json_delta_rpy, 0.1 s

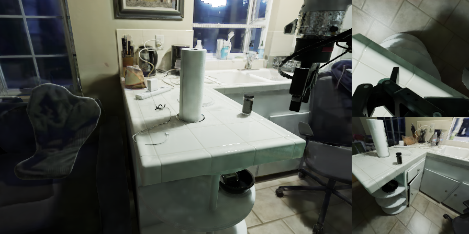R 367 -5 487, 0 0 -100, 6 100 0, 87. Camera 307 582 660, 57 -73 -38, -79 -62 1

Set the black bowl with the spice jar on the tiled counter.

{"arm": {"position": {"x": 1.1, "y": 5.9, "z": -10.5}, "rotation": {"roll": -1.3, "pitch": -1.7, "yaw": -2.8}}}
